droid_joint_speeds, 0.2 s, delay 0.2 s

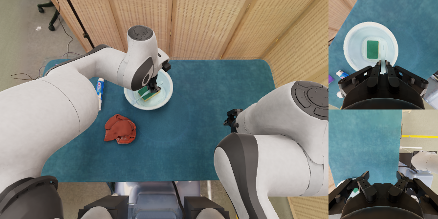R joints 1 -41 0 -153 0 112 45, 333 -249 313, 2 0 -100, -100 -1 -2, 85. L joints -7 19 -14 -110 5 130 -21, 580 29 180, 1 -2 -100, -74 -67 1, 12. Camera 228 -27 850, 35 -1 -94, 2 -100 2

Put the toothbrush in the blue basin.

[0.00, 0.00, 0.00, 0.00, 0.00, 0.00, 0.00, 0.00, -0.02, 0.36, 0.04, 0.18, 0.04, 0.17, 0.04, 1.00]
